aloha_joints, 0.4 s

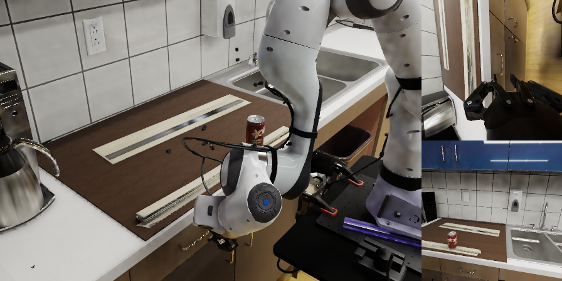R joints 45 30 16 -132 -83 130 47, 343 364 168, 63 -25 -73, -75 2 -66, 44. Camera -171 959 881, 56 -67 -50, -77 -64 0
[0.782, 0.530, 0.271, -2.297, -1.447, 2.271, 0.812, 0.50]

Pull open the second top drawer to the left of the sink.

[0.862, 0.717, 0.235, -2.181, -1.529, 2.157, 0.956, 0.51]
